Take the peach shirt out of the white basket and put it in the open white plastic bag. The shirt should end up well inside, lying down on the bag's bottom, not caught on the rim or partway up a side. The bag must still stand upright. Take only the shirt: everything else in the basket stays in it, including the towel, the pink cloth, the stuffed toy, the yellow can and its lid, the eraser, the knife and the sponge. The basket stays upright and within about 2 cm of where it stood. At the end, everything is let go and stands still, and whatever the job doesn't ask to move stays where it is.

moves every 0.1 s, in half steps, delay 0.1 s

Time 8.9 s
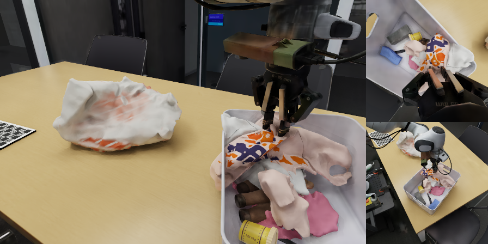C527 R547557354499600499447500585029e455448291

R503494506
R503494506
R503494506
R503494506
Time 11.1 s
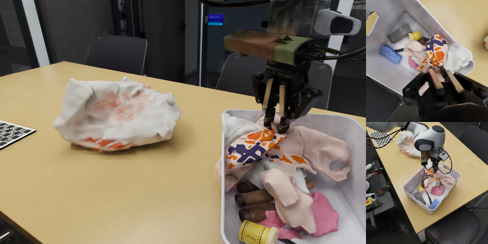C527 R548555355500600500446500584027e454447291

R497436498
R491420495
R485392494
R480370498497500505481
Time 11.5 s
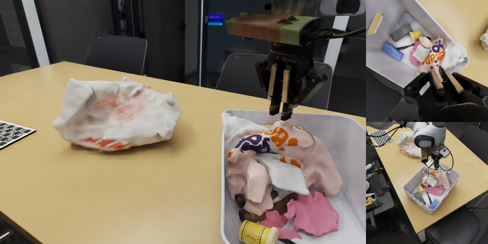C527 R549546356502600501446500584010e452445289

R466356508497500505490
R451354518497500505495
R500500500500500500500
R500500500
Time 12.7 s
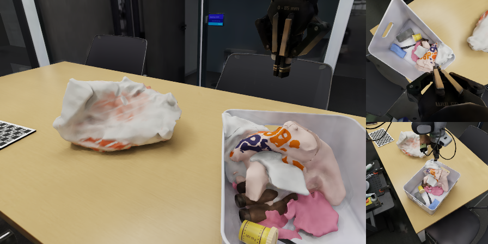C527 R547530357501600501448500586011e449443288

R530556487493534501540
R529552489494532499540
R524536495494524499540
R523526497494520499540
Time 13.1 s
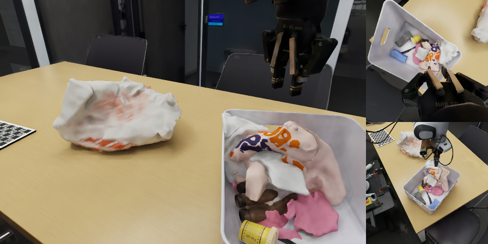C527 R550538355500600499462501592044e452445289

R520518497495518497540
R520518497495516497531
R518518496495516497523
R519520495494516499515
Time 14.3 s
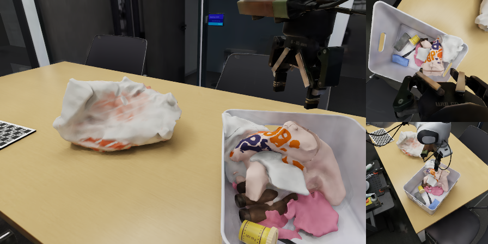C527 R553543354500600497475503597083e455448292

R504504500
hold
hold
hold
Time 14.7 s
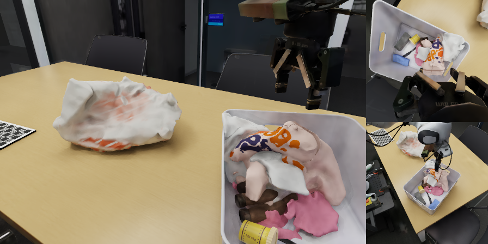C527 R554543354501600496476504597083e456448292

hold
R498498496
R498498496
R497498498
R497498498
R497498498
R494518499502498501500
R492538498505498503500
R491560500507496504500
R492578502510496503500
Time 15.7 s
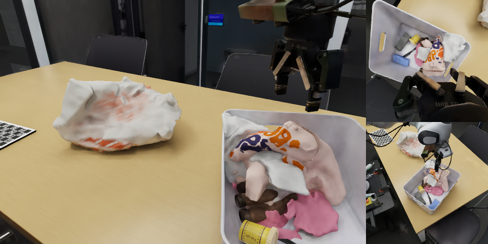C527 R554546353500600495476504597083e456449293

R495582504511496501500
R497576505511498501500
R498556503509498500500
R500544504509498500500
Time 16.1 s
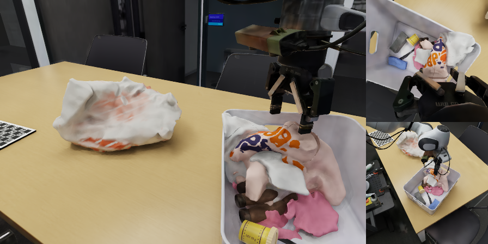C527 R553557353499600496475504597083e458451294

R500536504510498499500
R500530504510498499500
R498522503509498500460
R498514503509498500460
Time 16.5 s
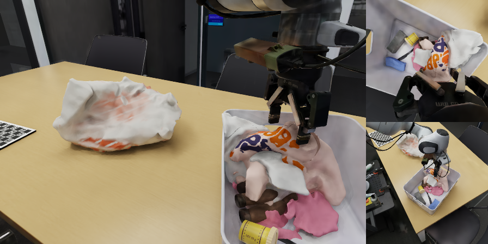C527 R553561353499600496475504597080e459452295

R500510504509498500460
R500508504509498500460
R498510503509498500460
R494518499508498502460
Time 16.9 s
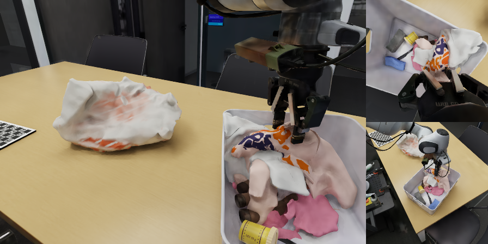C527 R554559354500600497475503597046e459452295

R492522498507498504460
R490524497505498503463
R488518500505498503467
R487514502503500502468
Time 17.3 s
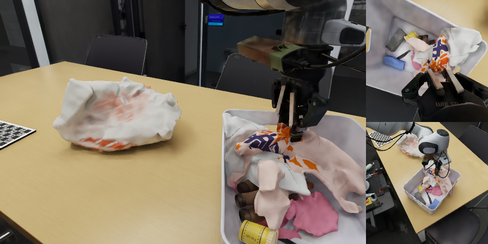C527 R555560354500600498474502597032e459452294

R487510502503500502468
R487506502
R487502502
R487498502
R487496502
R486492501
R486494501
R485494503
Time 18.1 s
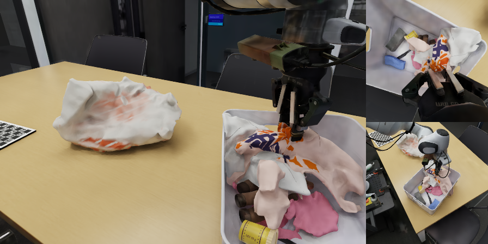C527 R555559354501600499474502597031e459452294

R485496503
R485498503
R483500502
R483500502
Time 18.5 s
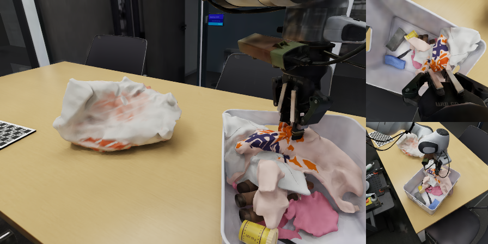C527 R555558354501600499475501597030e459451294

R483500502
R485502503
R489504499501498503473
R496504495501500503474
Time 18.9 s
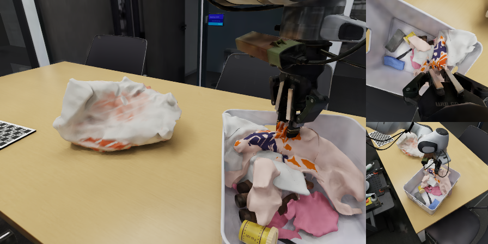C527 R553558355500600500474500597026e458451293

R499506495499500502475
R499506495
R499506495
R499506495
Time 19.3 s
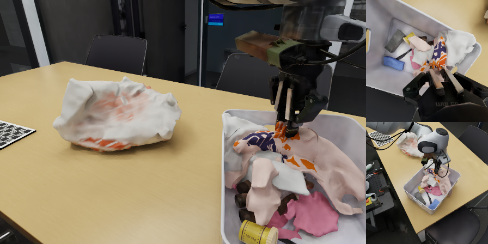C527 R553558355499600500474499597025e458450293

R499506495
R499506495
R500506496
R500506496
R500506496
R500500496
R500494496
R500478496
R500462496
R500434496
R503406495
R504366500
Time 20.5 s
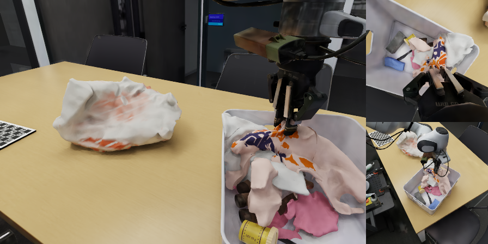C527 R551555354498600500474500597025e457449292

R509334505
R496318516
R498360515
R487366523
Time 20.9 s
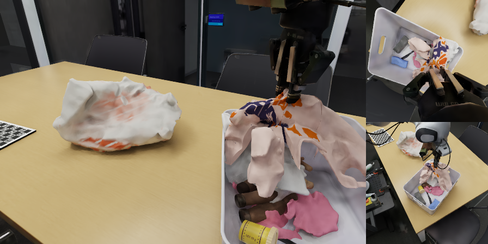C527 R549534355497600501473499596025e453445289

R470378533
R454372545499504495490
R450382547497504494490
R453392542497504494490
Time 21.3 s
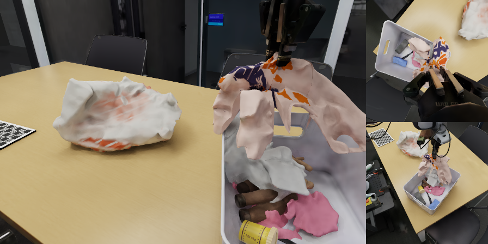C527 R542520361496600502472497596025e448443288

R477422524497506494490
R500448509495506493490
R515466497495506493490
R521472496494506494490
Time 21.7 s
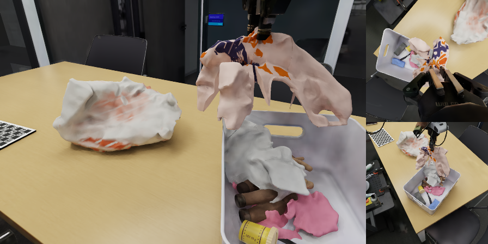C527 R536514364496600502471497596025e445441287

R521474496495506493490
R521474496495506493490
R520476497497506494490
R514482499498504496490
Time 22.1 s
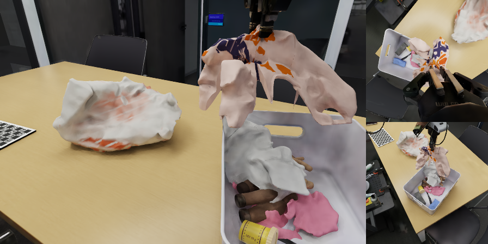C527 R537512364498600501473499596025e445441287

R511490501
R507498504
R504504505
R502506504
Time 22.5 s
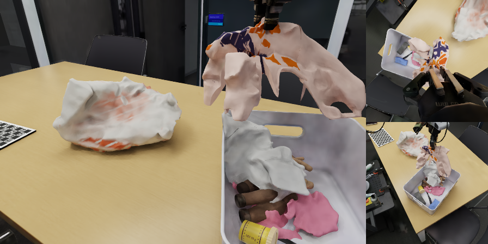C527 R539510364499600500474499597025e445441288

R500504500
hold
hold
hold
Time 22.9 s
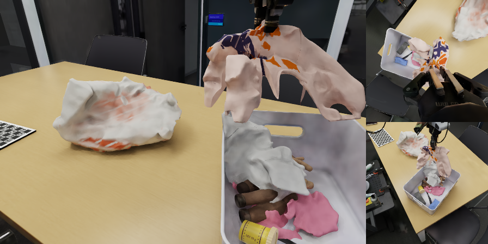C527 R539511364499600500474500597025e445442289

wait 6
R459510548500482500490e491500511
R353534661498440499490e476506539
R359534655498444499490e476506539
R237562744498406499490e454512564
R305554677499426497490e468510548
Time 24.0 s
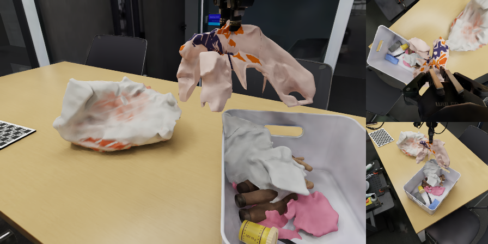C527 R516513386498600498449500586025e441442294

R201570714502396497490e448514563
R289554645504422498490e465510542
R222560648505406499490e451512546
R316542593505434499490e467508530
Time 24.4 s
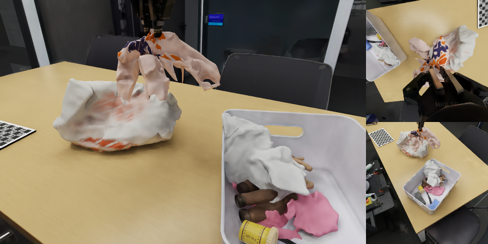C527 R473521413499600497416501555025e434444301

R334538574507442499490e470506524
R412526542507464499490e486504513
R466518524506478501490
R501512514504488500490
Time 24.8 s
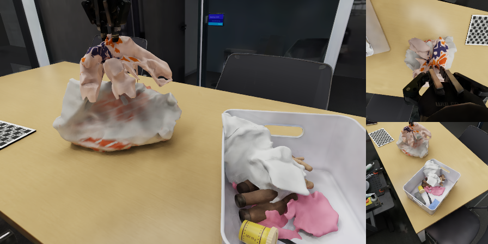C527 R451524421500600497406501534025e430444305

R514510512504494500490
R512510511504496500490
R509510512504496500490
R507510511
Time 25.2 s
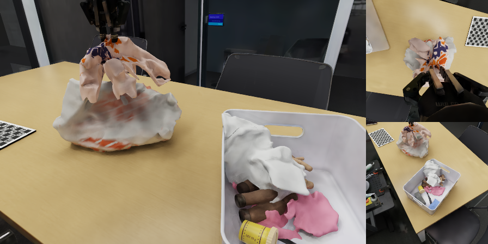C527 R452525421500600498405500532025e430445305

R502508508
R500504504
hold
hold
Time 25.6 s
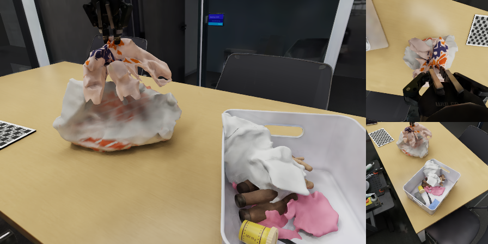C527 R453526423500600499405500531025e430445305

hold
hold
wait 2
R502526501500502500490e502502504
R507598508501506498490e512516519
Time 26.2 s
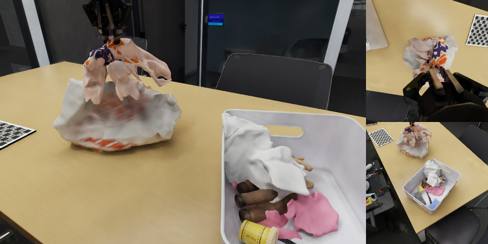C527 R453526423500600499405500531025e431446306

R510686510501510498490e524534539
R505758503498514499490e534552558
R501708498497512501490e527546550
R493696489498512503490e526546547
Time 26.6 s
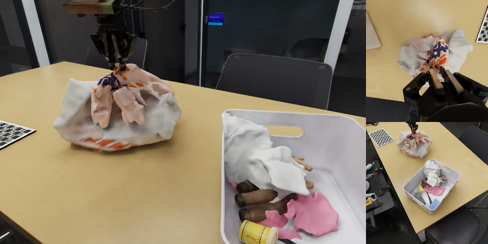C527 R454555423500600500406501534025e434449310

R490636490499512502490e518534533
R495578493500510500490e509518517
R499534495501508498490
R501504498501506498490
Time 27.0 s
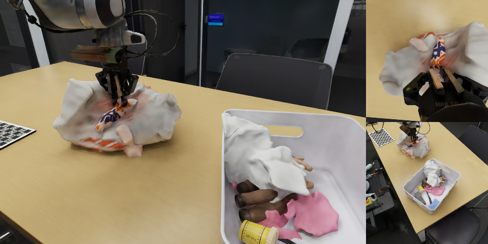C527 R452573422499600499407499536025e437455315

R503494499501506498490
R504494498499506497490
R504494498499506497490
R502494497
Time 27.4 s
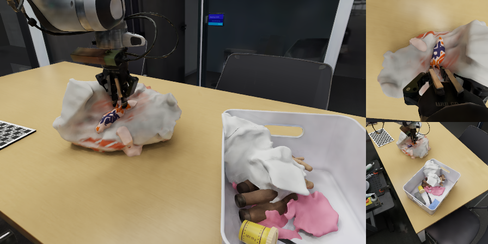C527 R453573422499600500407499538025e437455316

R502494497
R500496496
R500498496
R499500495
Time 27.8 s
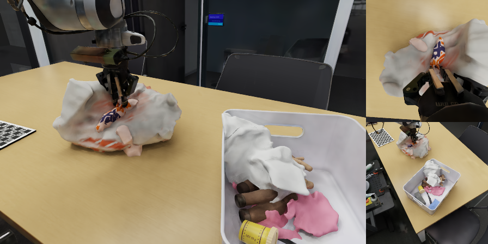C527 R453572423500600500408500539025e437455315

R499502495
R499500495
hold
hold
hold
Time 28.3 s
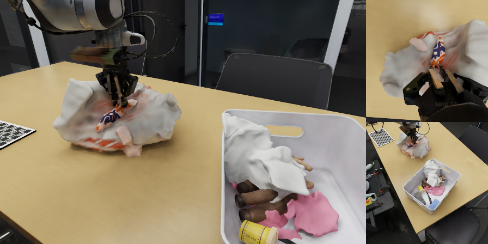C527 R453572422500600500408500539025e437454315

R501500498500500500540
R501500498499500502540
R501498498499500502540
R500496500499500502533
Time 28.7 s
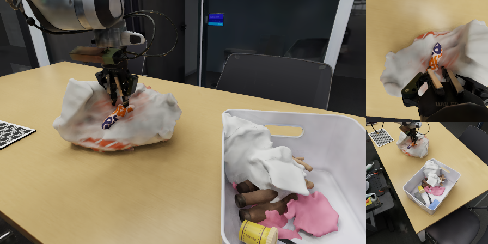C527 R453572422500600500408500539041e436454315

R498482499499500502525
R497466501499500502517
R497434501499500502509
R496408502
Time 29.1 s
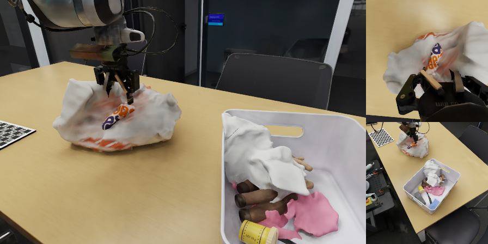C527 R454569421501600499408501539067e435452313

R494380506
R491362508
R488370509501498505500
R488384509502496508500
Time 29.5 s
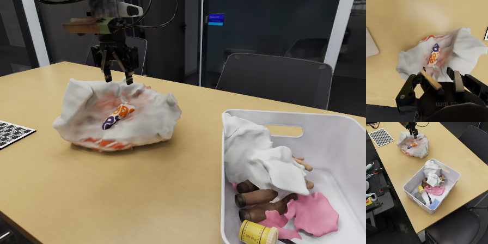C527 R454549421503600499409503540067e433448308

R488430509502496508500
R489470512500496509500
R489498512500496509500
R489510515500496509500
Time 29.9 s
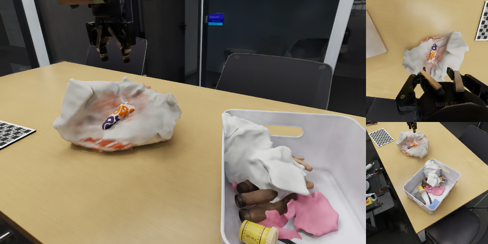C527 R454539420503600499409503541067e431445305

R489510515500496509500
R489510515501496510500
R493508517501496507500
R498506515501496505500
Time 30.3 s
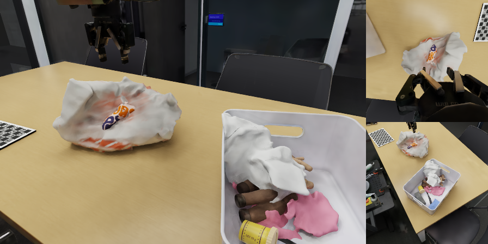C527 R453540421501600499408501540067e431445306

R503502511
R503500506
hold
hold
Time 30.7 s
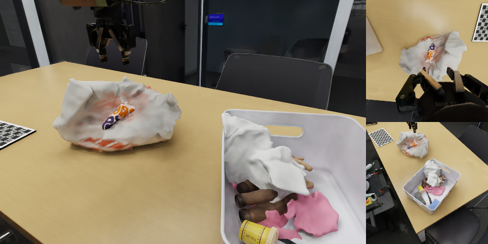C527 R453541422499600500408499538067e432446307

R498498496
R498500496
R500500496
R500500496
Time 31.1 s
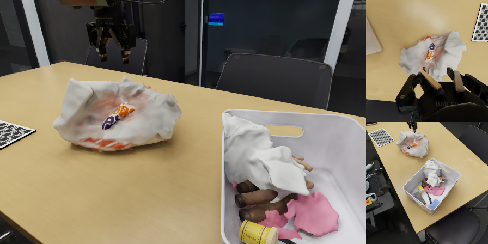C527 R453541422499600500408499538067e432446307

R500500496
R500500496
R500500496
R500500496
R500500496
R500500496
R500500496
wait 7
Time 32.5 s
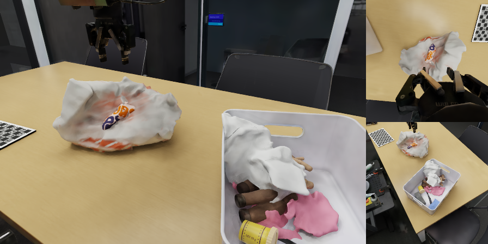C527 R453541422499600500408499538067e432446307

done
